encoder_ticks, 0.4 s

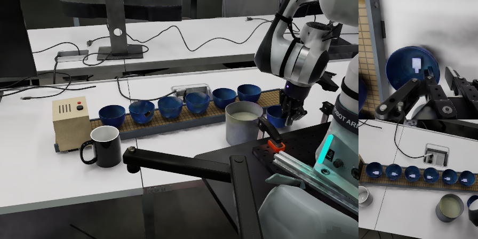R joints -38 51 17 -143 23 203 -135, 386 -153 46, 17 -1 -99, -98 7 -17, 25. Camera -384 528 667, 79 -30 -54, -36 -93 0
1614,2628,2243,424,2307,4355,510,25

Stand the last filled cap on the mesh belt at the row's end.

1616,2616,2242,415,2309,4354,510,25
